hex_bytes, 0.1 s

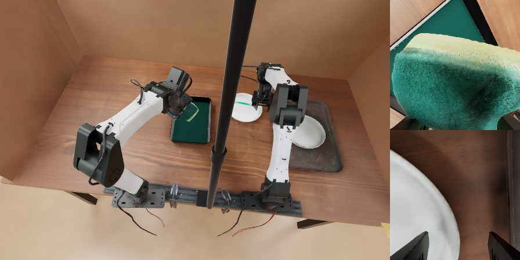R 359 832 629, 21 98 -6, 92 -22 -33, 49. L -35 673 514, 20 85 48, 58 -50 64, 48. Camera 870, 2 86 52, 100 -2 0

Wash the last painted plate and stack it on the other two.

7FB7FB81A7FE7F77FE77B800800800800800800886
